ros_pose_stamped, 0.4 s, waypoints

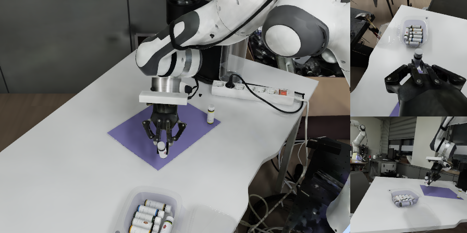R 555 63 116, -24 53 -81, 94 35 -5, 23. Camera 112 762 962, 38 -66 -65, -87 -50 0
pose: {position: {x: 0.5547, y: 0.0632, z: 0.1159}, orientation: {x: -0.550, y: -0.778, z: -0.153, w: 0.264}}
gripper: {position: 0.0232}

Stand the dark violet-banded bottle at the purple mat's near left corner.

pose: {position: {x: 0.5977, y: 0.0237, z: 0.0856}, orientation: {x: -0.514, y: -0.733, z: -0.252, w: 0.367}}
gripper: {position: 0.0000}
